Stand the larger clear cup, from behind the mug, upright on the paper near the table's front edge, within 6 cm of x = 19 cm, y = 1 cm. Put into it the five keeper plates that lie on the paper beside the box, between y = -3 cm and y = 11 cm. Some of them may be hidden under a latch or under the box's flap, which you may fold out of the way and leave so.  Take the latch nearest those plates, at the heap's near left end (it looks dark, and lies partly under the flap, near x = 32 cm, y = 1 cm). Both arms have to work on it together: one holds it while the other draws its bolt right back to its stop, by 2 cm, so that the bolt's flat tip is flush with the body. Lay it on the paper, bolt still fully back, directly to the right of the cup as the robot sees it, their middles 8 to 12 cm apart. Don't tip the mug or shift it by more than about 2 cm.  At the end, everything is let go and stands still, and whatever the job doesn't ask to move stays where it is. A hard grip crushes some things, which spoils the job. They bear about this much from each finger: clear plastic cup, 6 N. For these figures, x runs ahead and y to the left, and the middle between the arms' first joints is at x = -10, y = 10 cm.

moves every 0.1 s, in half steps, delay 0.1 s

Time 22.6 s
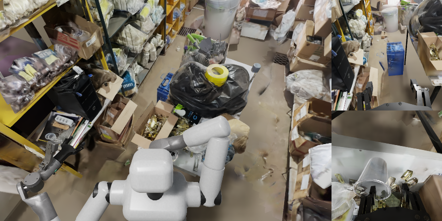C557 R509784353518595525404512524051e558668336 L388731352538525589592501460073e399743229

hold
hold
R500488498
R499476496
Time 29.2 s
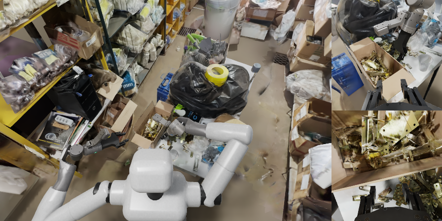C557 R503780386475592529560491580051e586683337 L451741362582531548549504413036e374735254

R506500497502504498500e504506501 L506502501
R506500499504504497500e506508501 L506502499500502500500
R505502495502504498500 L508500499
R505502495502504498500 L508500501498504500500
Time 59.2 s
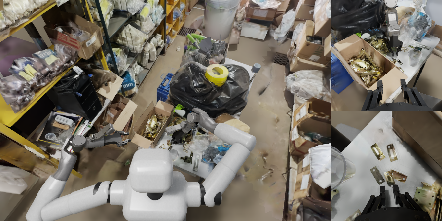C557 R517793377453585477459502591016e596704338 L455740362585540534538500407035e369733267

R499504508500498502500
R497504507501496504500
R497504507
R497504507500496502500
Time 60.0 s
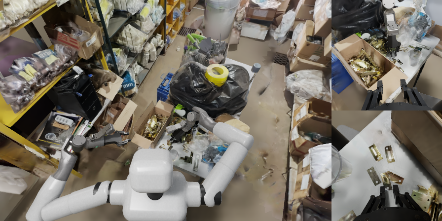C557 R515794379451583474454501589016e594705340 L455740362585540534538500407035e369733267

R499504508500496502500
R499502508
R501504504
R501502504
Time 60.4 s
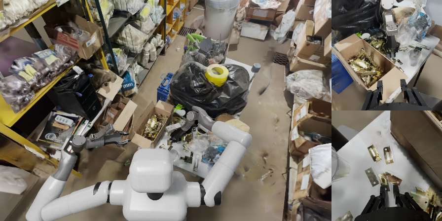C557 R515794379451583473453500588016e593705341 L455740362585540534538500407035e369733267

R501502504
R501502504
hold
hold
hold
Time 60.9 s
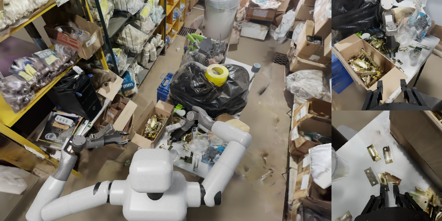C557 R515794380450582473453500588016e592705342 L455740362585540534538500407035e369733267

hold
R500504498500498502500
R498506498
R498508498
R498506498
R497506496
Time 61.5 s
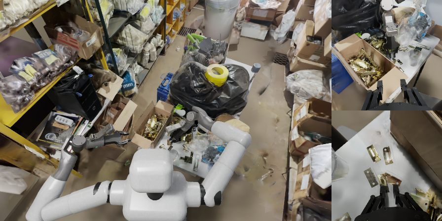C557 R514795380450582473452499588016e592706342 L455740362585540534538500407035e369733267

R497508496
R497508494
R497508494
R497506494500498498500
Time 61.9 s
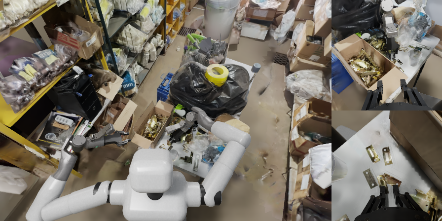C557 R514796380449582473452499588016e592706342 L455740362585540534538500407035e369733267

R497508492
R497508494
R497508494498498500500
R497506494
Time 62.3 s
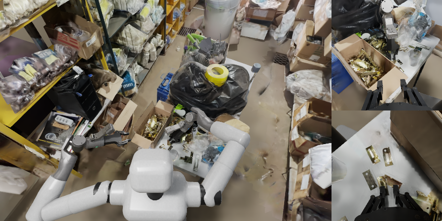C557 R513797379450582472451500587016e591706343 L455740362585540534538500407035e369733267

R497506496
R498504498
hold
hold
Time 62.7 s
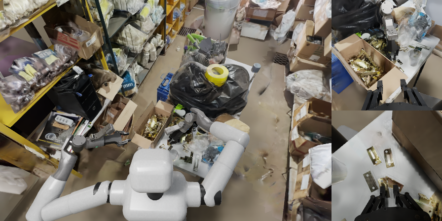C557 R512798378450582472451500587016e591707343 L455740362585540534538500407035e369733267

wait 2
R500502500500498500484
R500502500500498500484
R502500500500500500493
hold
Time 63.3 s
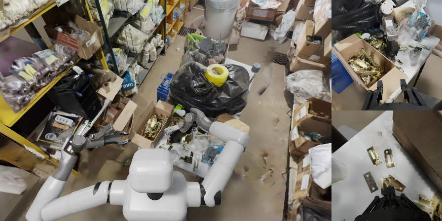C557 R512798378450582472451500587001e591707343 L455740362585540534538500407035e369733267

hold
hold
R500488500
R502478500
R502472502
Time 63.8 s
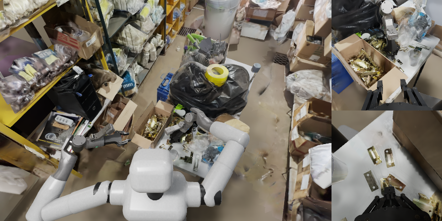C557 R513797378451582472451500587001e591706343 L455740362585540534538500407035e369733267

R500470502
R500470502
R500470500
R499470496502500498499
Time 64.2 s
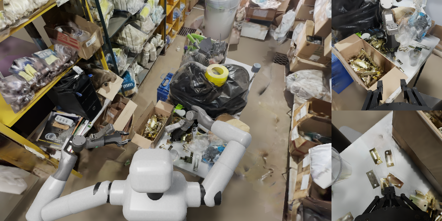C557 R514791379451582472451500587001e592703341 L455740362585540534538500407035e369733267

R501470492503500495499e502468489
R500472486e504468487
R504476485503500495499
R503478483
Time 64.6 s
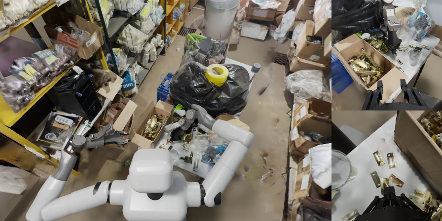C557 R514786376453584473451500587001e593699339 L455740362585540534538500407035e369733267

R503478481503500495499
R503480481
R503478479503498495499
R503480479
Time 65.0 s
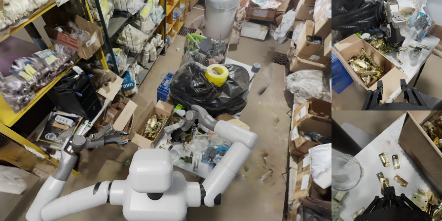C557 R514782373456586475451500587001e595695336 L455740362585540534538500407035e369733267

R503480479503500495499
R505482479503500493499
R502482477505500493499
R502490486
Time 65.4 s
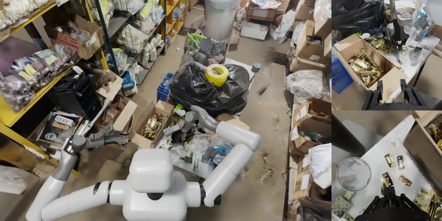C557 R515778369459588477451500587001e597692334 L455740362585540534538500407035e369733267

R501496494
hold
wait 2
R500496490501500496499
R501490482503500493499
